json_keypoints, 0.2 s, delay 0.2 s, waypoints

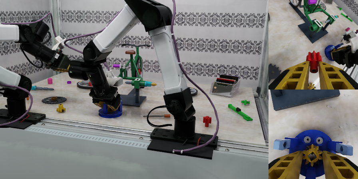R 143 0 30, 50 -9 -86, -18 -98 0, 33. L 179 182 156, 50 -65 -57, -59 -74 33, 13. Camera -865 -412 398, 92 29 -27, 30 -95 1
{"right": {"points": [83.3, 10.9, 133.2, 147.7, 26.0, 29.6, 138.2, -26.5, 29.8]}, "left": {"points": [119.9, 260.4, 224.8, 169.7, 169.9, 161.6, 188.9, 193.8, 150.8]}}

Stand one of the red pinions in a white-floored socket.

{"right": {"points": [83.3, 9.8, 127.8, 145.0, 8.9, 24.4, 141.4, -10.8, 24.3]}, "left": {"points": [119.8, 260.6, 224.6, 173.3, 174.8, 159.2, 185.2, 189.5, 152.7]}}
